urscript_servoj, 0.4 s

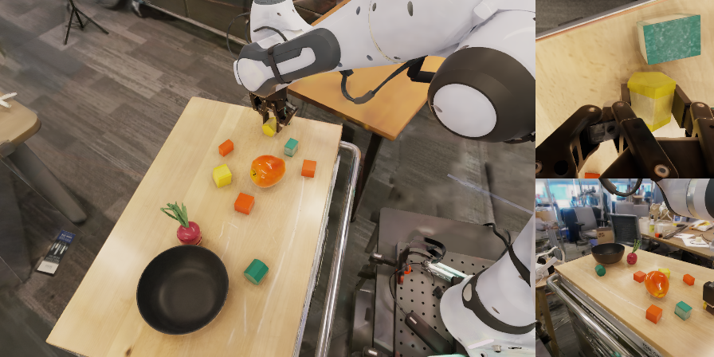R joints -13 28 -21 -103 12 128 -110, 549 -335 23, -1 0 -100, -95 32 1, 41. Camera 384 329 722, 15 -57 -81, -97 -26 0
servoj([-0.2235, 0.4966, -0.3616, -1.8031, 0.2038, 2.2388, -1.9153])
rq_move(138)

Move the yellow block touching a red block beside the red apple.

servoj([-0.2127, 0.4343, -0.3703, -1.8137, 0.1841, 2.1999, -1.9019])
rq_move(254)
